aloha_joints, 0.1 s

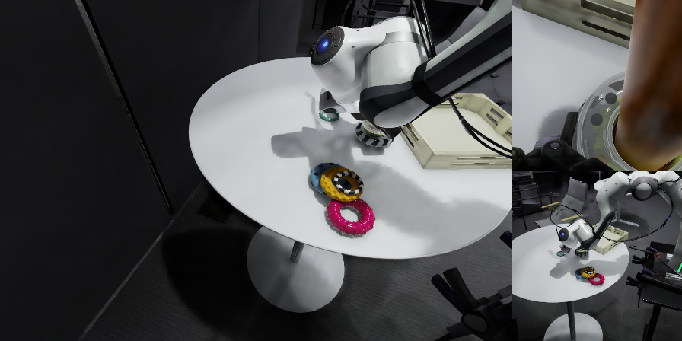R joints 12 49 0 -93 -51 118 -42, 639 -23 37, -1 -71 -70, -100 0 1, 88. Camera 282 521 439, 62 -30 -72, -42 -91 1
[0.206, 0.857, 0.007, -1.623, -0.890, 2.063, -0.738, 1.00]

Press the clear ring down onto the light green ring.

[0.207, 0.844, 0.008, -1.628, -0.889, 2.058, -0.742, 1.00]
